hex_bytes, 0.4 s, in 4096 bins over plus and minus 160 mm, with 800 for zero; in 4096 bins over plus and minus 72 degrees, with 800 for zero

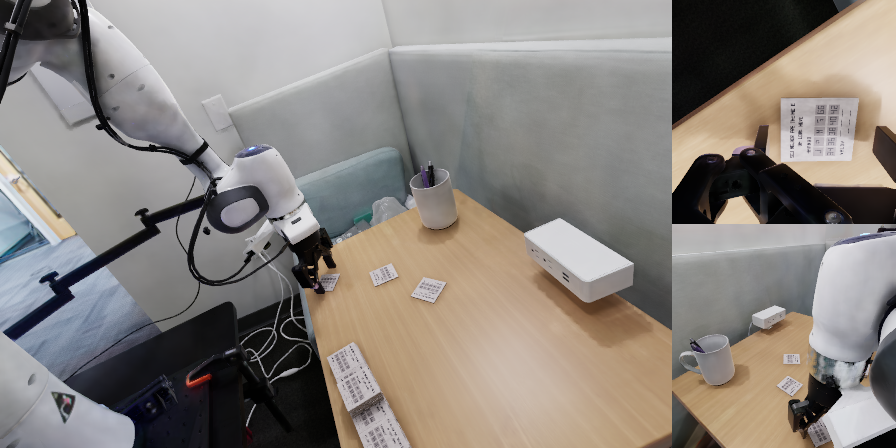R -218 490 625, 2 100 1, 34 -2 94, 77. Camera 503, -19 49 85, 93 37 0

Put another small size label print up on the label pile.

8007FF806800800800205
